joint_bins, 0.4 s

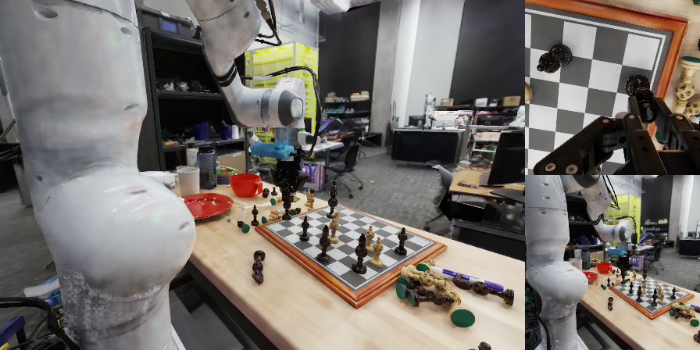R joints 7 -1 12 -131 0 131 18, 485 171 107, -2 -1 -100, -1 100 -1, 16. Camera -32 -309 361, 63 73 -25, 75 -66 -1

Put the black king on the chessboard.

128 131 128 126 127 133 129 0
